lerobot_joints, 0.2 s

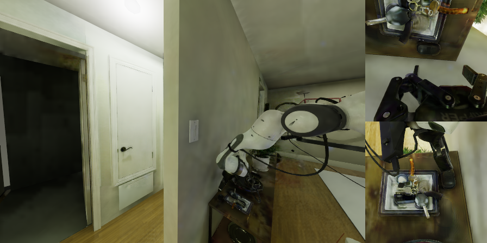R joints -14 52 -6 -99 46 165 -66, 656 -259 103, 33 0 -94, -9 100 -3, 88. Camera 364 477 643, 69 -72 -6, -73 -69 1
{"j1.pos": -14.3, "j2.pos": 51.8, "j3.pos": -6.1, "j4.pos": -99.1, "j5.pos": 45.6, "j6.pos": 164.8, "j7.pos": -66.0, "grip.pos": 100}

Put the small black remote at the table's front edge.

{"j1.pos": -15.7, "j2.pos": 56.2, "j3.pos": -6.3, "j4.pos": -93.9, "j5.pos": 45.0, "j6.pos": 162.2, "j7.pos": -65.3, "grip.pos": 100}
